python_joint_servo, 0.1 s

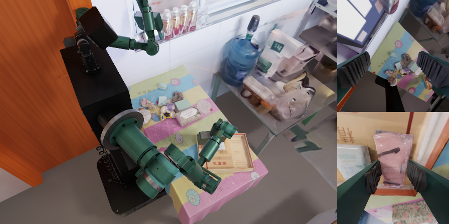R joints -71 81 79 -84 17 96 136, 421 -221 39, 4 11 -99, -94 34 0, 43. L joints 8 107 -118 -108 77 143 17, 397 434 397, 28 -1 -96, 60 -78 18, 80. Camera -75 -649 1230, 27 52 -81, 89 -46 0
right.servo_j([-1.240, 1.420, 1.386, -1.468, 0.301, 1.672, 2.377])
right.gripper.move(0.043)
left.servo_j([0.135, 1.876, -2.064, -1.885, 1.347, 2.500, 0.303])
left.gripper.move(0.080)

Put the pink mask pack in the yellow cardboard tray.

right.servo_j([-1.241, 1.422, 1.383, -1.463, 0.297, 1.666, 2.376])
right.gripper.move(0.000)
left.servo_j([0.135, 1.870, -2.064, -1.886, 1.346, 2.501, 0.308])
